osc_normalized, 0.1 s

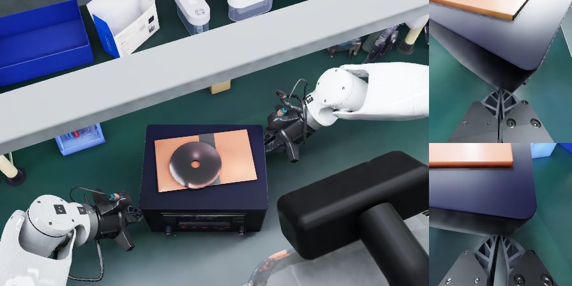R 389 -135 65, 12 61 -78, 98 -22 -2, 0. L 338 191 69, 16 -60 -78, -97 -24 -1, 0. Camera -8 152 951, 45 -18 -87, -37 -93 0

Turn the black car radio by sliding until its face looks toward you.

[0.013, 0.013, 0.020, -0.007, 0.003, 0.001, 1.00, -0.017, 0.007, 0.028, 0.000, 0.000, 0.000, 0.99]
